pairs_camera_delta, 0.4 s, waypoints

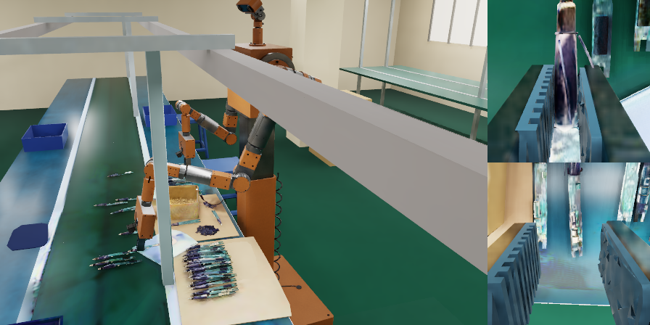R -272 21 2082, -1 94 34, -34 -32 88, 25. L -366 295 1517, -19 94 28, -33 -33 88, 10. Base. Camera 878, 0 -94 -34

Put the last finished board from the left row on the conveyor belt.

R: rotation rx=+0.0 ry=+0.1 rz=+0.1 | L: position x=-74 y=+34 z=-20 rotation rx=+0.1 ry=-0.1 rz=+0.4 grip=-10 | base forward=+0 left=+0 turn_left=+0.0
